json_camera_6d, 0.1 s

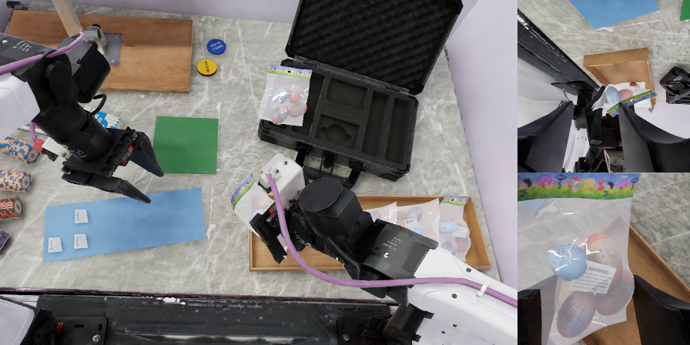R 28 85 638, -61 -20 76, 66 -65 36, 69. L -181 18 570, 28 55 79, 33 -83 46, 46. Camera 707, 9 -40 -91
{"right": {"position": [0.028, 0.085, 0.638], "rotation": [-0.426, -0.731, -0.534, 0.663, -0.653, 0.365], "gripper": 0.069}, "left": {"position": [-0.181, 0.018, 0.570], "rotation": [-0.904, -0.135, 0.407, 0.328, -0.827, 0.456], "gripper": 0.046}}

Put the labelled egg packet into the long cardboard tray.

{"right": {"position": [0.059, 0.087, 0.642], "rotation": [-0.291, -0.829, -0.478, 0.843, -0.458, 0.281], "gripper": 0.062}, "left": {"position": [-0.213, 0.022, 0.577], "rotation": [-0.945, -0.113, 0.308, 0.250, -0.855, 0.454], "gripper": 0.047}}
